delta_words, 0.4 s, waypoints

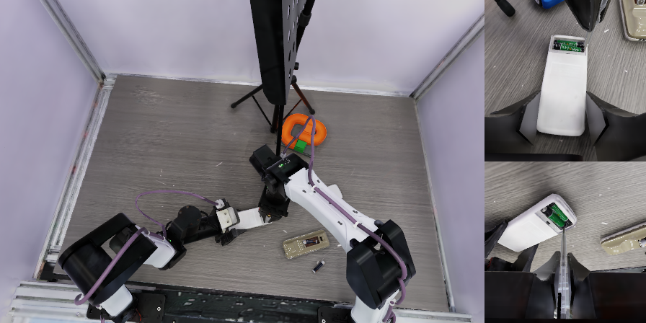R 78 824 189, -3 100 -2, 94 2 -35, 10. L -1 873 187, 90 31 32, 33 0 -94, 56. Camera 892, 1 92 40, 100 -1 0

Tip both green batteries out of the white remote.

R right 10 up 3 away 6 tipnear 3 ccw 1 tipright 1 close 10 L left 1 down 2 away 1 tipleft 1 close 40
